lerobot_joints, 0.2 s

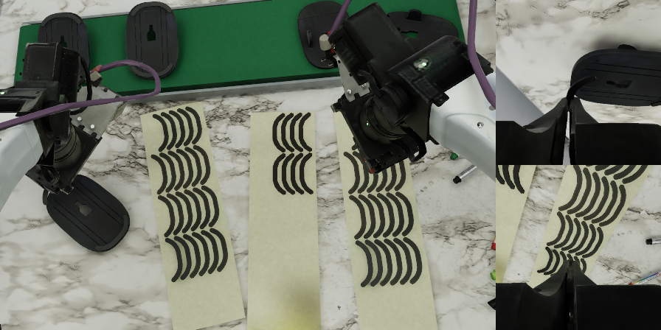R joints 35 106 92 -60 1 7, 311 -87 124, 23 15 -96, 46 -89 -3, 0. L joints 0 93 65 -50 -14 29, 297 368 79, 19 26 -95, -44 -84 -32, 5. Camera 4 0 852, 38 10 -92, 4 -99 -9
{"right_j1.pos": 35.2, "right_j2.pos": 106.3, "right_j3.pos": 92.2, "right_j4.pos": -60.4, "right_j5.pos": 0.9, "right_j6.pos": 7.0, "right_grip.pos": 0, "left_j1.pos": -0.1, "left_j2.pos": 93.4, "left_j3.pos": 65.1, "left_j4.pos": -50.2, "left_j5.pos": -14.3, "left_j6.pos": 28.8, "left_grip.pos": 6}

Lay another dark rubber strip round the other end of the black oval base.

{"right_j1.pos": 34.3, "right_j2.pos": 105.4, "right_j3.pos": 94.3, "right_j4.pos": -60.7, "right_j5.pos": 3.4, "right_j6.pos": 7.4, "right_grip.pos": 0, "left_j1.pos": -0.1, "left_j2.pos": 93.5, "left_j3.pos": 64.3, "left_j4.pos": -50.6, "left_j5.pos": -13.6, "left_j6.pos": 28.9, "left_grip.pos": 0}
